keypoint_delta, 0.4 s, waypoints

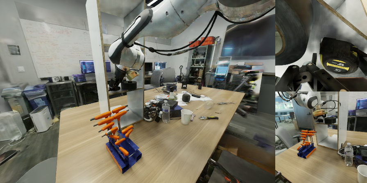R -174 166 652, -45 85 26, -32 12 -94, 73. Camera 501, 0 28 96, 100 1 0

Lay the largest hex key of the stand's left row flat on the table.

R558472454502501504499501495
